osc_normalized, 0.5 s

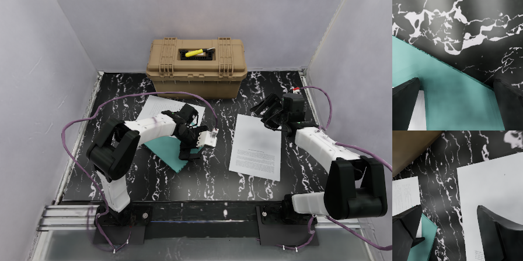R 377 -232 126, 79 20 -58, -29 -72 -63, 71. L 264 39 25, -11 -53 -84, -97 23 -2, 92. Camera -121 24 846, 51 1 -86, -1 -100 -2

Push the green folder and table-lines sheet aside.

[0.178, 0.145, 0.102, 0.192, -0.095, -0.106, -0.55, 0.196, 0.378, -0.005, -0.009, 0.008, 0.220, -1.00]
